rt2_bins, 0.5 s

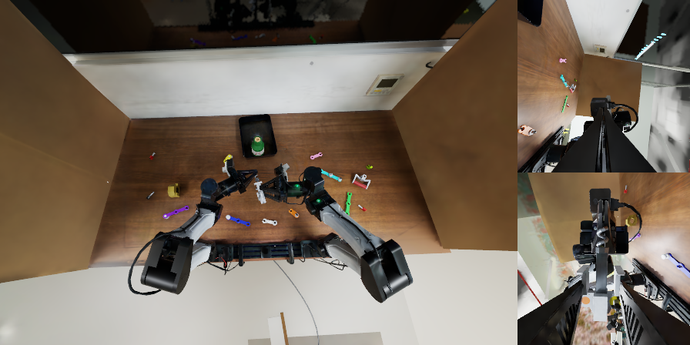R 215 9 251, 1 99 -10, -14 -10 -99, 46. L 294 41 236, 47 -88 1, 14 8 99, 2. Camera 28 26 910, 37 0 -93, -4 -100 -1

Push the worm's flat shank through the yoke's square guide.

0 128 128 129 128 128 129 254 113 125 131 128 127 128 250
